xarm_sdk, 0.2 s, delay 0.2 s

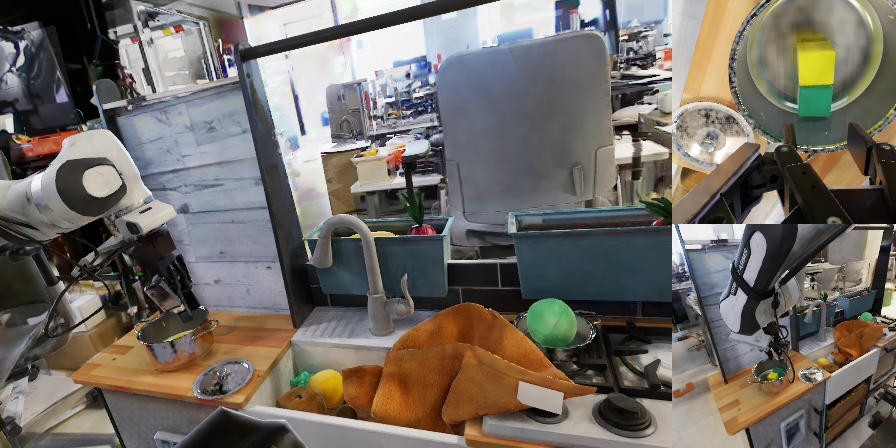R 694 208 84, 8 -19 -98, 90 44 -1, 43. Camera 171 -366 420, 86 41 -30, 37 -91 -18
arm.set_servo_cartesian([694.4, 208.2, 84.1, -179.2, 12.2, 116.5])
arm.set_gripper_position(416)

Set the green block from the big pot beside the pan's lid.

arm.set_servo_cartesian([695.4, 208.8, 56.9, -179.8, 12.2, 116.3])
arm.set_gripper_position(413)
